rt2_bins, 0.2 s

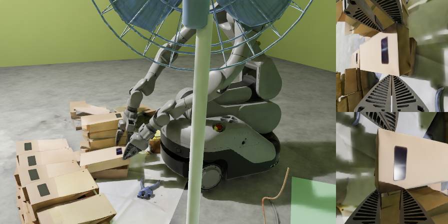R 546 -192 134, 26 -14 -95, 96 -10 27, 49. L 561 -43 134, 56 -31 -77, -77 12 -62, 0. Camera 834 1425 936, -32 -88 -34, -94 34 0

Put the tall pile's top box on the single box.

0 128 128 125 128 128 128 149 128 127 125 128 128 128 255
